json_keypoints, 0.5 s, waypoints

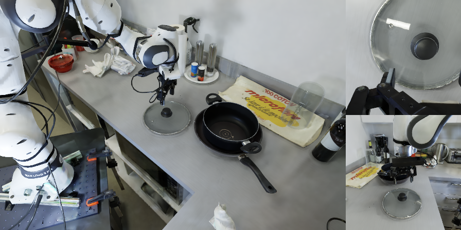R 517 210 136, -3 -1 -100, 70 71 -2, 88. Camera 322 -529 779, 21 69 -70, 96 -29 0
{"arm": {"points": [520.7, 210.6, 255.8, 479.3, 171.2, 137.2, 555.6, 248.1, 134.6]}}

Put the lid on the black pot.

{"arm": {"points": [515.8, 225.4, 251.3, 476.6, 187.6, 131.4, 553.7, 263.8, 131.2]}}
